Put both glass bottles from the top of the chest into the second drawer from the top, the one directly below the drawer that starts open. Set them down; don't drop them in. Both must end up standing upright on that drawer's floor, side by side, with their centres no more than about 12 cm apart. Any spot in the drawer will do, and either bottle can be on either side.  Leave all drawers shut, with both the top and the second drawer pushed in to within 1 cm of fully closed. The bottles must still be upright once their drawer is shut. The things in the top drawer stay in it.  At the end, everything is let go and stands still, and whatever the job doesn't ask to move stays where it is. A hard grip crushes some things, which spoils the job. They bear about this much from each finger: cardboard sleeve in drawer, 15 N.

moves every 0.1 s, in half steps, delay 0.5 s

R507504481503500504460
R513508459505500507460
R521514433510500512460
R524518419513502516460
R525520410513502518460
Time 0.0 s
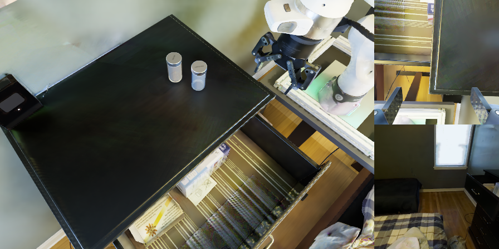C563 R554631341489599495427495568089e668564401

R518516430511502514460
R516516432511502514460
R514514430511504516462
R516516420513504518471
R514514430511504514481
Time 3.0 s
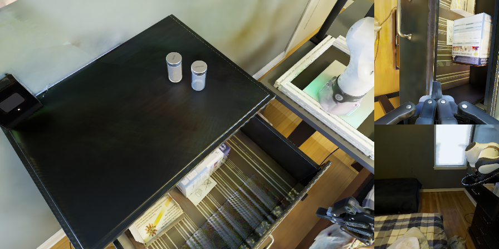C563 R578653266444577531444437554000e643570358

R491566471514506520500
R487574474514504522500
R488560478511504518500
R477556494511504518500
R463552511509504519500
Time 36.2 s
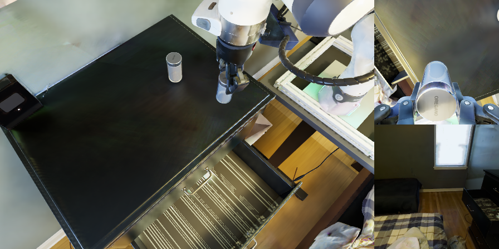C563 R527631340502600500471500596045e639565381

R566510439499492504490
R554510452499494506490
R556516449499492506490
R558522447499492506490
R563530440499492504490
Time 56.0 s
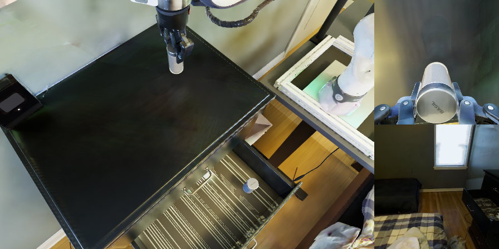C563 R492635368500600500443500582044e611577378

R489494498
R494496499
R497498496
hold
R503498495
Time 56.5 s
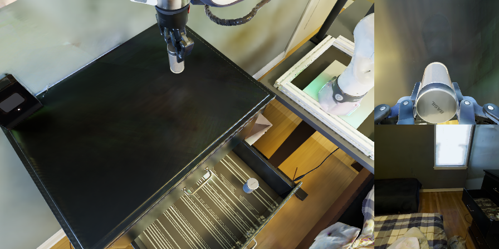C563 R492634368501600501443500582044e610578378

R503500495
R503500495
R504500497
hold
hold
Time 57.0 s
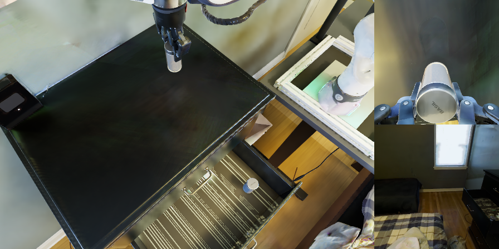C563 R491633368500600501443500582044e609579378

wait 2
R515500483
R528498465
R547498443
R562496428
R573496420
R563496442
R560498447505500505490
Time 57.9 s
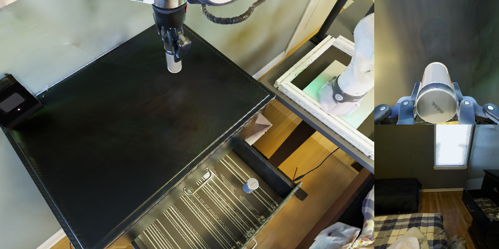C563 R491633367501600500444500583044e610579377

R560500449505500505490
R565502442505500505490
R555504454505498505490
R556504451505498505490
R558504449505498507490
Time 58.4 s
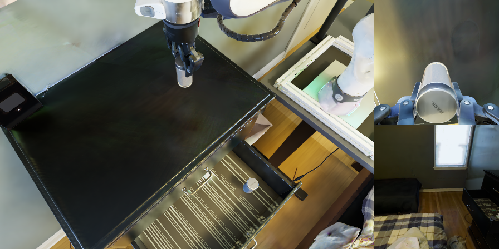C563 R500632353503600498444503583044e615575376

R563504442505500507490
R552502452505500507490
R554502450505498507490
R554502450505498507490
R559502443505498507490
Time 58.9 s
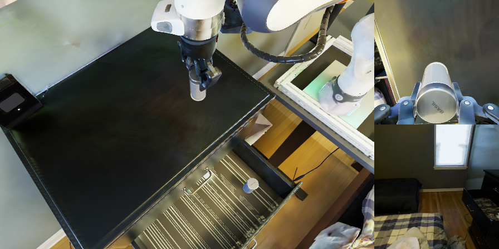C563 R509632341503600498444504583044e622572375

R549504455505500507490
R550504451505500507490
R552504448503500508490
R557504441503498508490
R547504453503498508490
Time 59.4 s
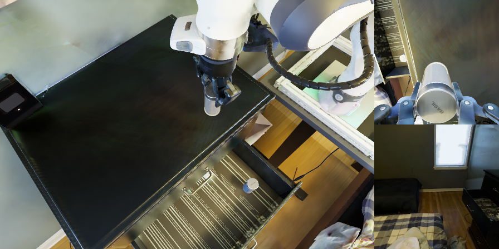C563 R518631329503600498444503583044e628569375

R549508453505498507490
R550514451505498507490
R555518442505498507490
R545518454503498508490
R545528454503500508490
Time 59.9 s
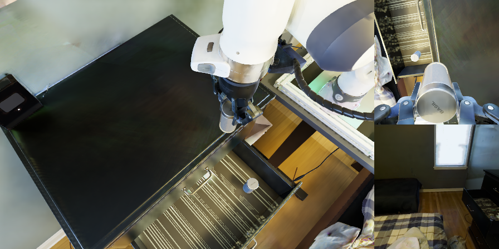C563 R528631317503600498444503583044e632568374

R545538455503500508490
R548546451503500508490
R540540462504498509490
R537552467504498509490
R534562472504498509490
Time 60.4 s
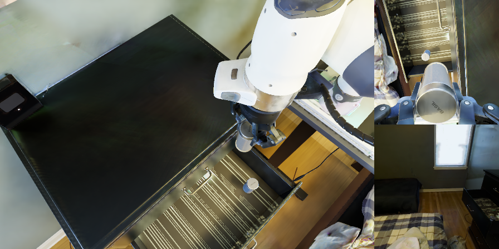C563 R537632305504600499444503583044e634567372

R534576472503498508490
R527564481503498508490
R522572486503498508490
R514580487503498508490
R512592488503498508490
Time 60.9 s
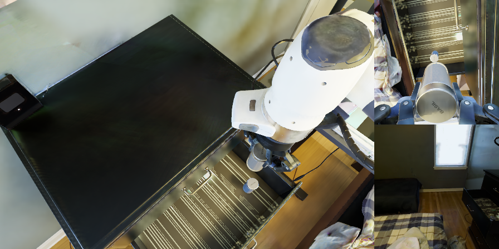C563 R544640295504600499444503583044e636567371

R508580490503498508490
R505584495503498508490
R502588498503496508490
R502598500503496508490
R502582502503496508490
